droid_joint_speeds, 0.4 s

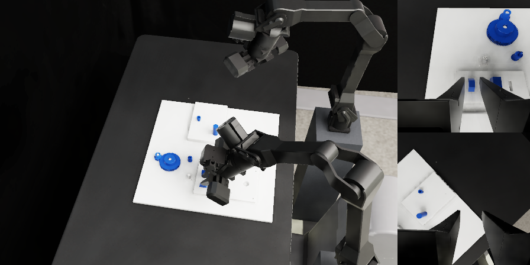R joints 7 87 87 -78 16 51, 301 -262 201, 22 -26 -94, -73 -69 2, 28. L joints -36 105 63 -15 -21 -29, 389 40 53, 63 -1 -78, -2 -100 0, 19. Camera 321 694 1096, 8 -61 -79, -99 -13 0

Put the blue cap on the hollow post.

[0.00, 0.00, 0.00, 0.00, 0.00, 0.00, 0.68, 0.00, 0.03, 0.17, -0.13, 0.07, 0.14, 0.67]
